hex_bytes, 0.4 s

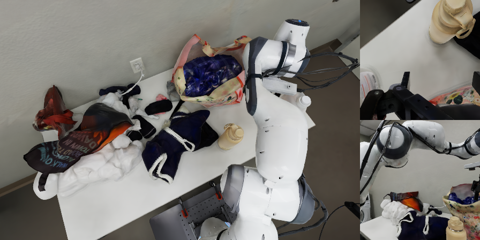R 340 753 351, -3 95 -32, -98 4 21, 85. Camera 1081, 0 94 33, 100 0 0

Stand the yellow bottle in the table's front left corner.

A1FAF1A1E95BB444D5000
